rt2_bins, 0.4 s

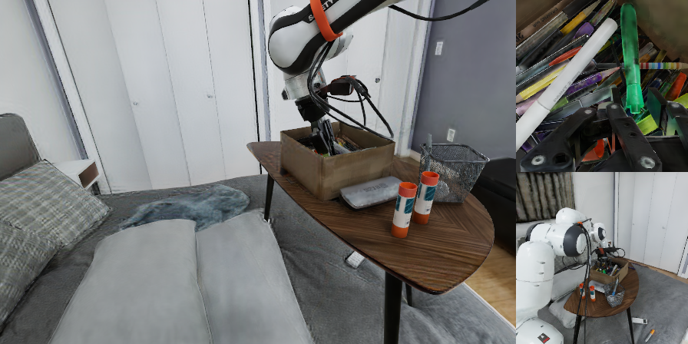R 586 108 66, -23 -27 -94, -76 65 1, 32. Camera 34 463 335, 87 -25 -42, -31 -95 -6

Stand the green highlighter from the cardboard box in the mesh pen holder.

0 128 128 128 128 127 126 255
